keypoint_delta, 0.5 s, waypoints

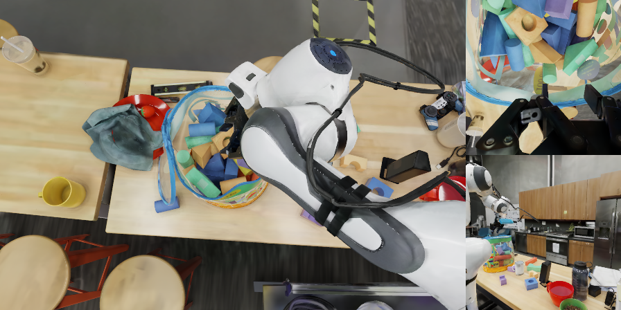R -16 659 213, -45 89 -8, 7 -5 -100, 53. Camera 992, 0 97 26, 100 0 0

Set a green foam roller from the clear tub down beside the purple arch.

R407599507492497485505498496
